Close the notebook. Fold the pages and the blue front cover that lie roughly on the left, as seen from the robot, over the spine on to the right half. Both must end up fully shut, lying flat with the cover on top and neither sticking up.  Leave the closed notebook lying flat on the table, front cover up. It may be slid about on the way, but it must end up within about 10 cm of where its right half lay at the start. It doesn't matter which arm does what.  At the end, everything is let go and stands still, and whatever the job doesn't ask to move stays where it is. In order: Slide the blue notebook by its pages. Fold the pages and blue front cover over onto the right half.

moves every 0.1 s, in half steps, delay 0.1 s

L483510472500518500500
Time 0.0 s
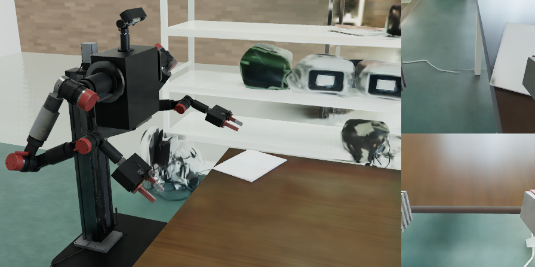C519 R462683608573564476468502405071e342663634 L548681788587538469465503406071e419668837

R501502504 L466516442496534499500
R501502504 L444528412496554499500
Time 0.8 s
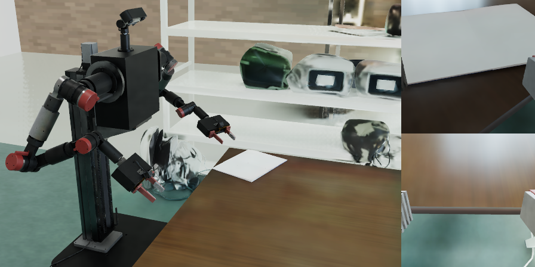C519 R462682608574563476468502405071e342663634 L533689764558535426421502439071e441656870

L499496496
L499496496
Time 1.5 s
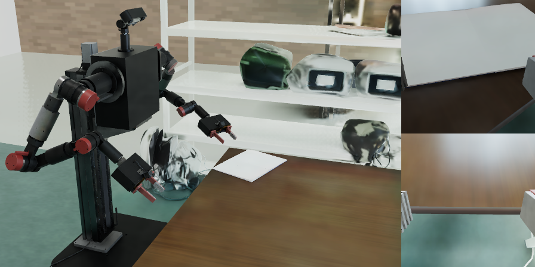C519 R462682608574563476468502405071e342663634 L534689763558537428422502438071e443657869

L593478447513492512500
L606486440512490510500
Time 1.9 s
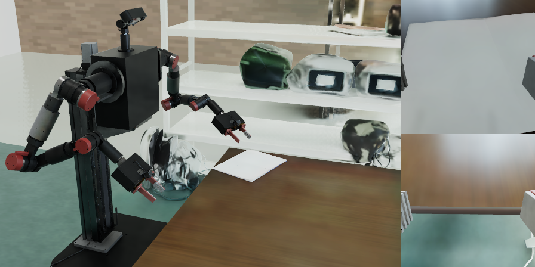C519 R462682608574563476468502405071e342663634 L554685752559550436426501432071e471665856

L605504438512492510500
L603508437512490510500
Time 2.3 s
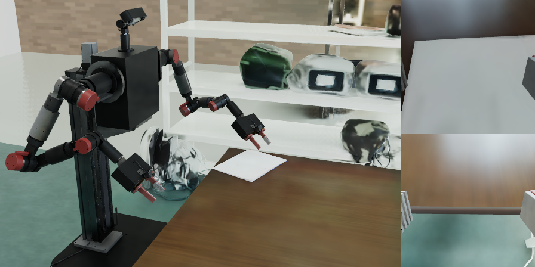C519 R462682608574563476468502405071e342663634 L577688740558562447432501427071e495664836

L601522438511492513500
L574518452510494509500
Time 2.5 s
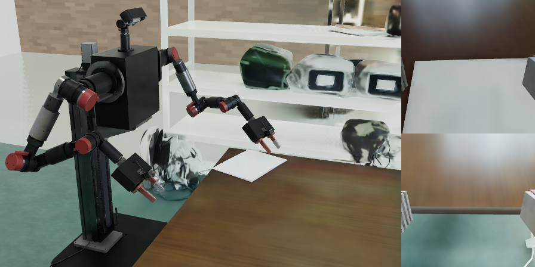C519 R462682608574563476468502405071e342663634 L588691734556567452434501425071e504660825

L548510463507496506500
L525506482
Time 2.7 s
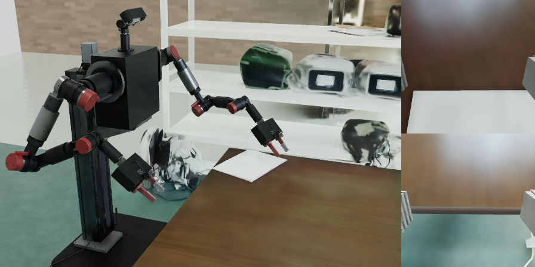C519 R462682608574563476468502405071e342663634 L595693730555570455436501423071e509657817

L505498492
hold
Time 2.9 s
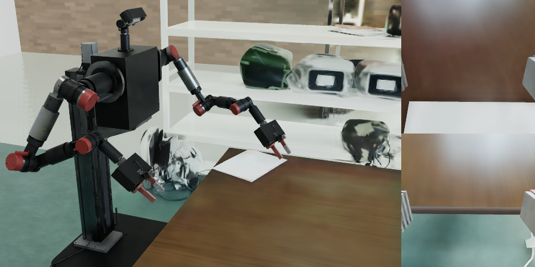C519 R462682608574563476468502405071e342663634 L596694729555571456436501423071e511655814

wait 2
L503520490
L507540485500502500500
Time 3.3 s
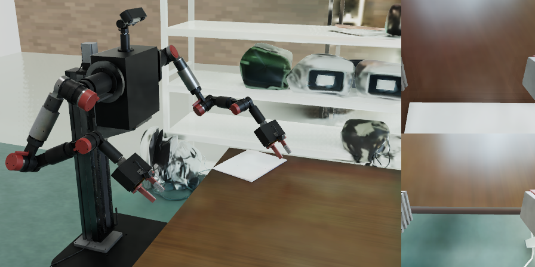C519 R462682608574563476468502405071e342663634 L597695728555571456436501423071e510655814

L508544486
L507538491
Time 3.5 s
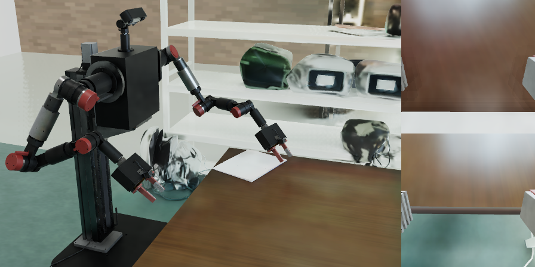C519 R462682608574563476468502405071e342663634 L598699727554571456436501423071e510656812

L501526497
L494516502
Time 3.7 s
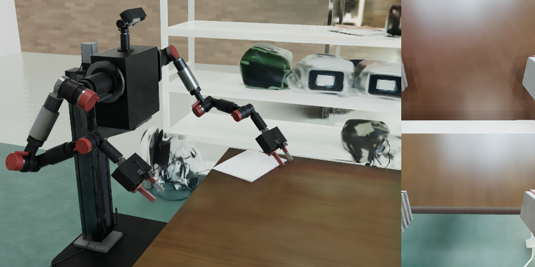C519 R462682608574563476468502405071e342663634 L598703726554571456436501424071e510656811

L491512505
L489510510
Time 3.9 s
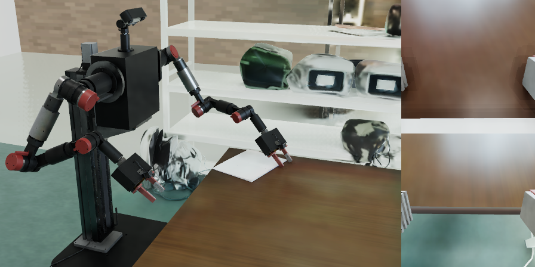C519 R462682608574563476468502405071e342663634 L598704726554571455435502424071e509657811

L482508515
L479506518
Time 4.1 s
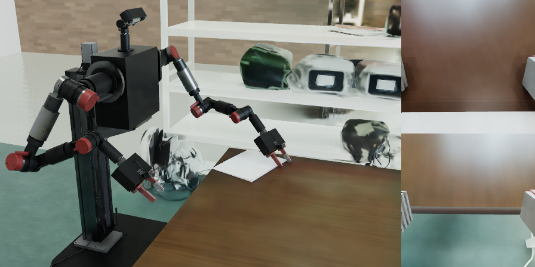C519 R462682608574563476468502405071e342663634 L596704726554570454435501424071e508658812

L475504526500494500500
L472504534500488500500
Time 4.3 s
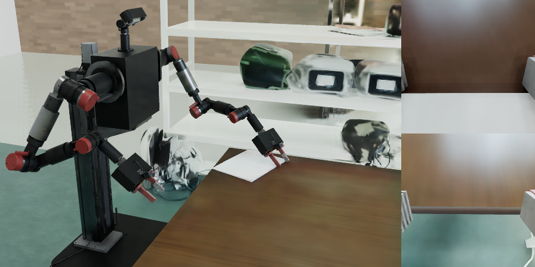C519 R462682608574563476468502405071e342663634 L594704728555570455436500423071e506660814

L464504541502484499500
L457504546502482499500
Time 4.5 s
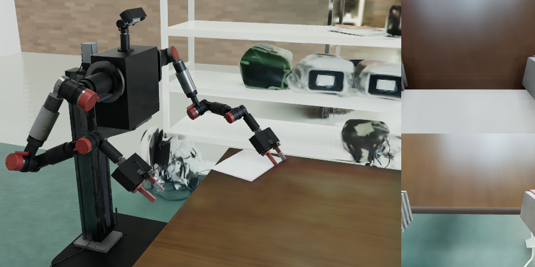C519 R462682608574563476468502405071e342663634 L591704732558570458440500420071e502663816

L449506546501480502500
L446506550501478502500
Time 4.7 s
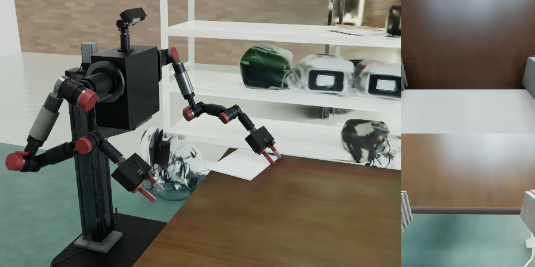C519 R462682608574563476468502405071e342663634 L586704737561570462447500415071e496666818

L441506549502476499500
L438506546503476501500
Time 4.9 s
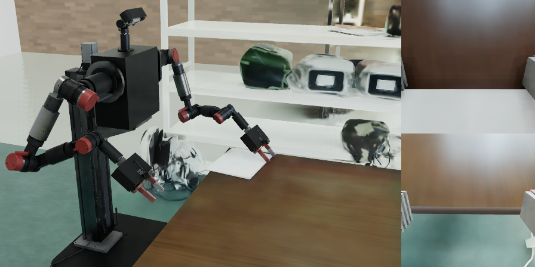C519 R462682608574563476468502405071e342663634 L581704743564570468455501411071e490670819

L448506534503482501500
L462506524503488501500
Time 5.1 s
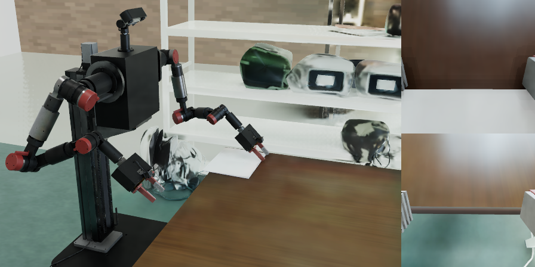C519 R462682608574563476468502405071e342663634 L575704747567570474463501407071e483673819

L481484513
L497462503
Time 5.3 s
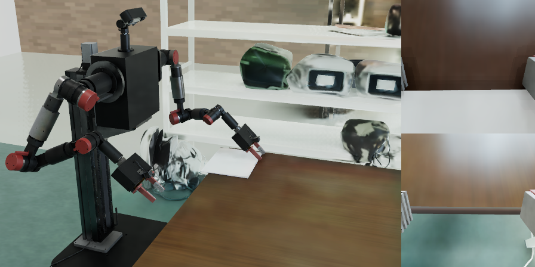C519 R462682608574563476468502405071e342663634 L572704749567570477466501406071e480674819

L473448512491496499500
L444442527485494499500
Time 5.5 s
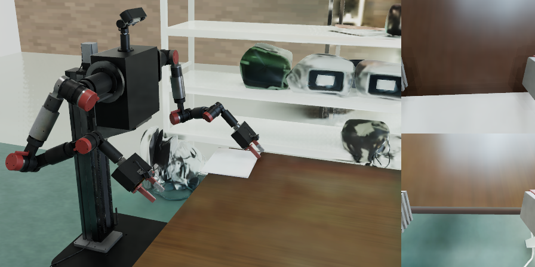C519 R462682608574563476468502405071e342663634 L571702750566572478466502406071e481674818

L412462545466490500500
L398472554448484498500
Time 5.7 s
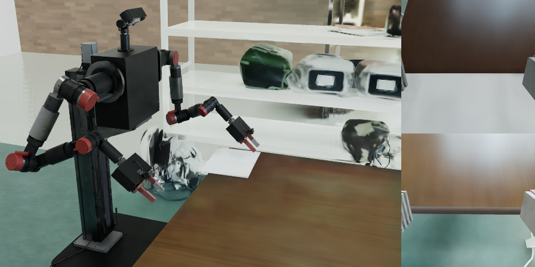C519 R462682608574563476468502405071e342663634 L563693752568568471468492405071e472676822

L388488562445482501500
L388494560445482501500
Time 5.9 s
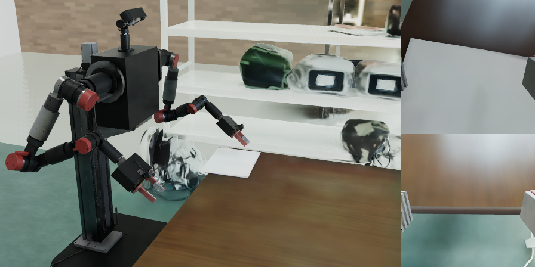C519 R462682608574563476468502405071e342663634 L555691756570562465472478406071e460678828

L386504561444482499500
L385508563444482499500
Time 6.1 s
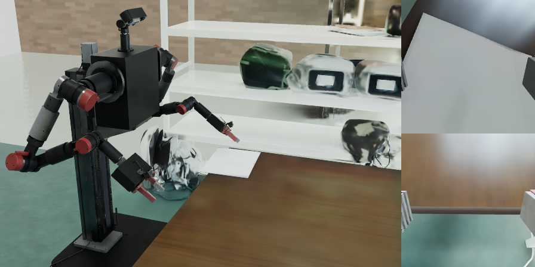C519 R462682608574563476468502405071e342663634 L541689764574551455479454414071e432672838

L384512561443482502500
L385514559443480502500
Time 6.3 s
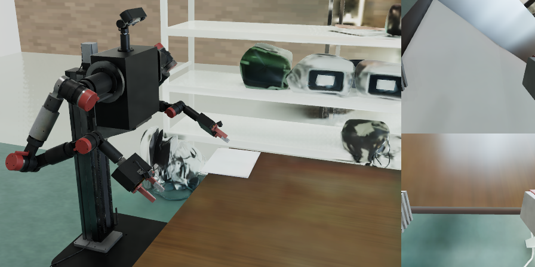C519 R462682608574563476468502405071e342663634 L529689770577539450484436425071e410661841

L411516547458484501500
L438516533470490500500
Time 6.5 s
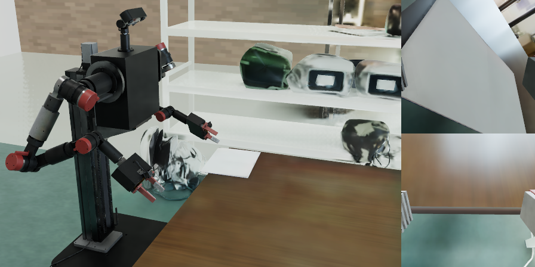C519 R462682608574563476468502405071e342663634 L517691775580530448488423438071e396649840

L471508515485496501500
L493502505
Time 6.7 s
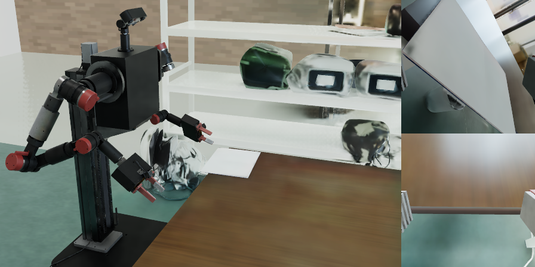C519 R462682608574563476468502405071e342663634 L512692778581526448490417444071e391644840

hold
hold
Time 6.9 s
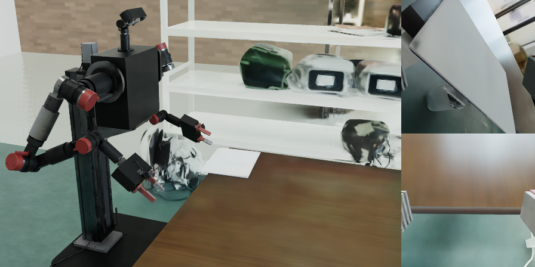C519 R462682608574563476468502405071e342663634 L511693778581526448491417445071e391643840

hold
L501518496482488498488
L500536489467476497488
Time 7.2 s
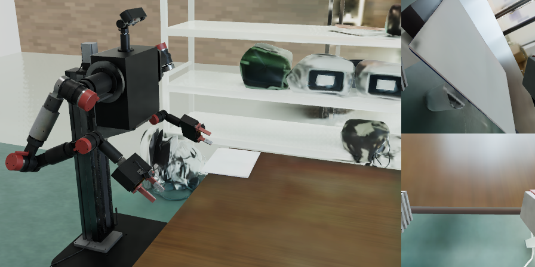C519 R462682608574563476468502405071e342663634 L512693778582524449491416447068e391644838

L512542487455468499479
L522542485448462498483
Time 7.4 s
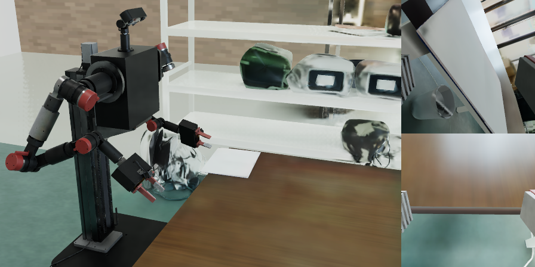C519 R462682608574563476468502405071e342663634 L512698776587516454496409459057e390647829

L529532487450464497480
L536522489452466498485
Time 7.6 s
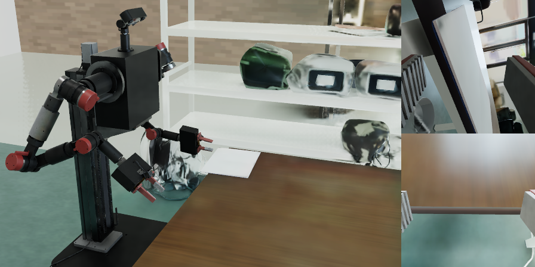C519 R462682608574563476468502405071e342663634 L514702775593508464500403477044e392651819

L539512490467476497484
L539508490480486499489
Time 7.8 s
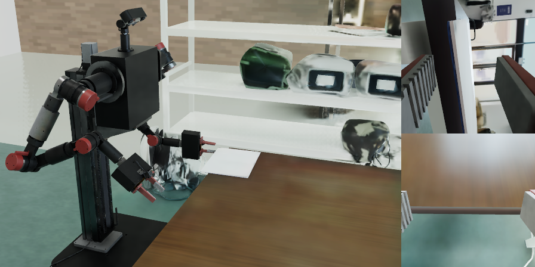C519 R462682608574563476468502405071e342663634 L518704774597503474501400492033e396655811

L535502491491494499488
L527500492497498499491
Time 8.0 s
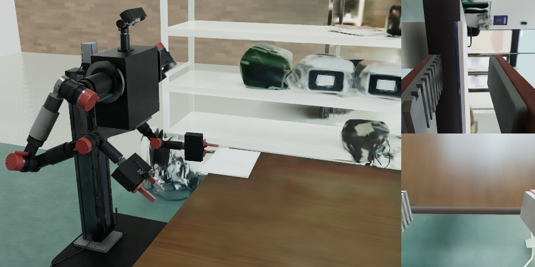C519 R462682608574563476468502405071e342663634 L522705773598501478500400497025e399657807

L514500497500500500477
L504500501500500500480
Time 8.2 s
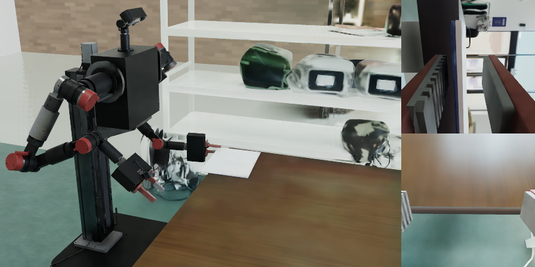C519 R462682608574563476468502405071e342663634 L524705772598500478500400498016e400659806

L500500500500500500490
hold
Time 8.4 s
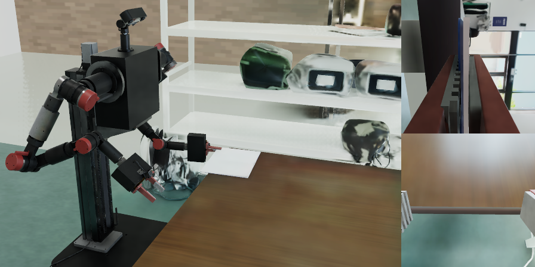C519 R462682608574563476468502405071e342663634 L524705772598500478500400498003e400659806

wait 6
L500484500513500495498
L502468499526500490498
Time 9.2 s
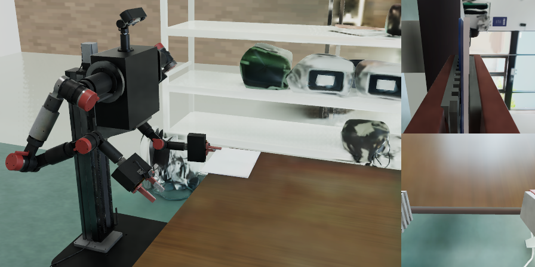C519 R462682608574563476468502405071e342663634 L524704772598500478499400496003e400659806

L504446492546502485498
L505428485563502479498
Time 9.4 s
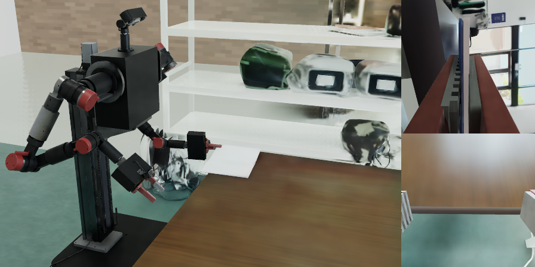C519 R462682608574563476468502405071e342663634 L525700772597499478495402483003e399657804

L509422471571506474498
L514422457575510473498
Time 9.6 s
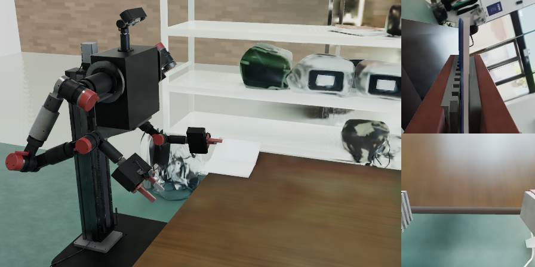C519 R462682608574563476468502405071e342663634 L526692770597496476486410459003e397655802

L515430443576512470498
L516438434576514468498
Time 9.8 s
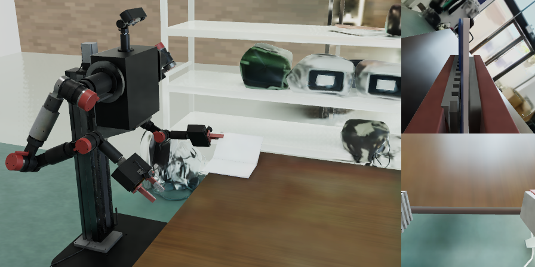C519 R462682608574563476468502405071e342663634 L527684765595493470475427436003e396654800

L513450425575516466498
L511460419574516462498
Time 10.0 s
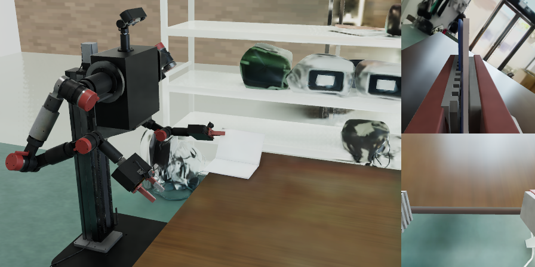C519 R462682608574563476468502405071e342663634 L529678757592491462463452421003e397654799

L505474420570518459498e530532523
L500486419570520459498e533536531
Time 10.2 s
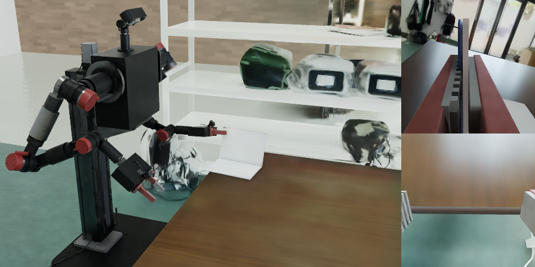C519 R462682608574563476468502405071e342663634 L530675749588490455453481414003e400657799

L492502420569520456498
L488514426568518452498
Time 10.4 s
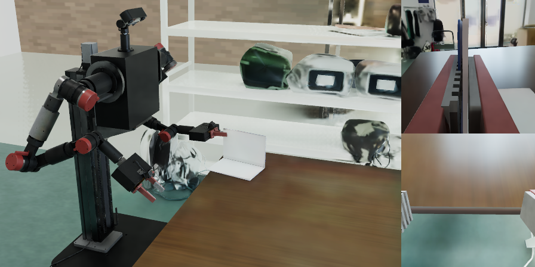C519 R462682608574563476468502405071e342663634 L529674740583490445446512417003e403660802

L484528433567516450498
L482540440564516449498
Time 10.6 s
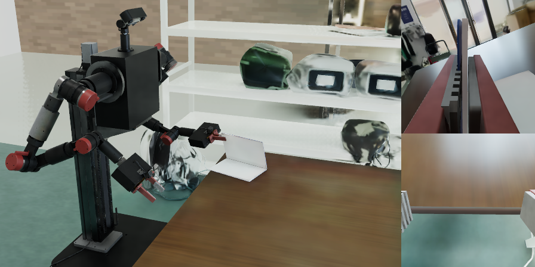C519 R462682608574563476468502405071e342663634 L528676732577490437446542427003e407663803

L479554448562514448498
L480564456563512445498
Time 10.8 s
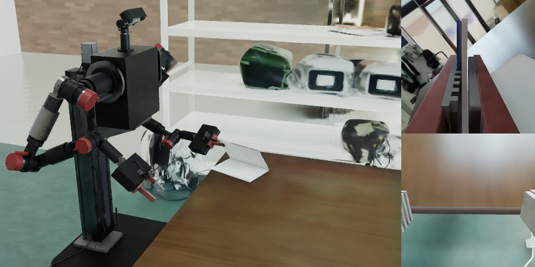C519 R462682608574563476468502405071e342663634 L525682726571492430452568444003e409665802

L484566468556508450498e522510490
L487564477549506454498e519508487
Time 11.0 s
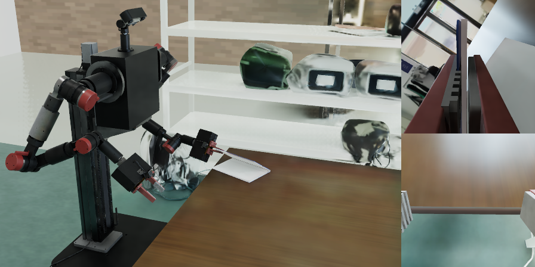C519 R462682608574563476468502405071e342663634 L523689722567495426467587464003e412666801

L491550488536504465514
L495538493525502476508
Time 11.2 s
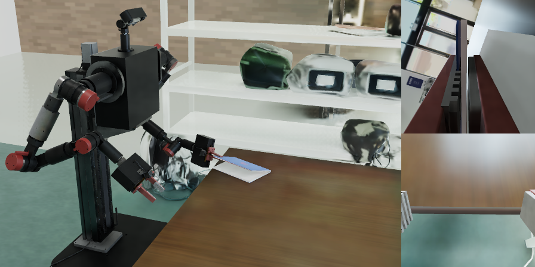C519 R462682608574563476468502405071e342663634 L522695720564498424481596481006e414667800

L499516498526508501512
L501496502530514523507
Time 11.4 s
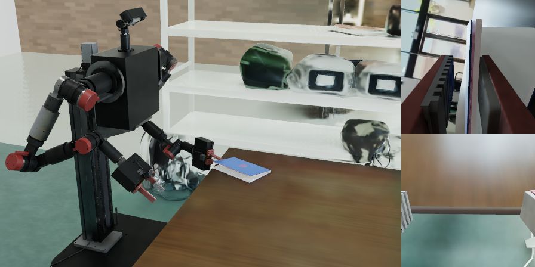C519 R462682608574563476468502405071e342663634 L522699720563502423485598490015e415668802

L508460469523520515514
L500478487525518510510e775530751
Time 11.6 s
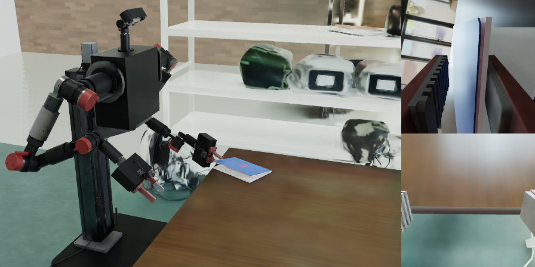C519 R462682608574563476468502405071e342663634 L522697719558514420475597499023e422672816

L494508525526510507505e749492705
L481542541547520530500e811426653
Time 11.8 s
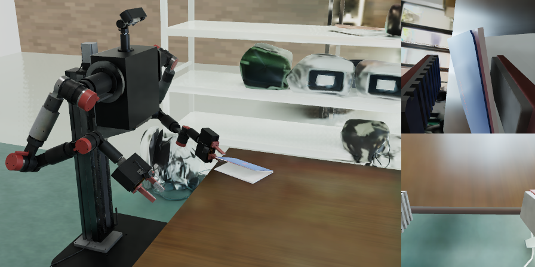C519 R462682608574563476468502405071e342663634 L523693718555519419474596505030e445674836

L482518532546528528508
L477502532543530525508e697408537
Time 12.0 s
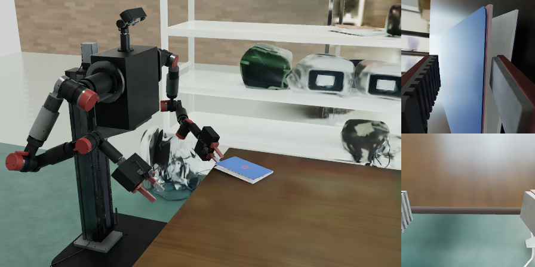C519 R462682608574563476468502405071e342663634 L521696721546536419466592522032e472668850

L474496539525518510512e569448530
L469484537505510502509
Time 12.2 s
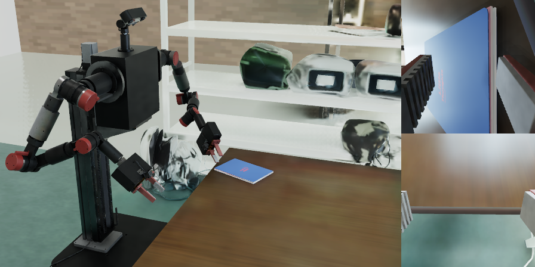C519 R462682608574563476468502405071e342663634 L519695724536550421463585537040e489659854

L473462525501508502528
L486442514501508502524e511480517
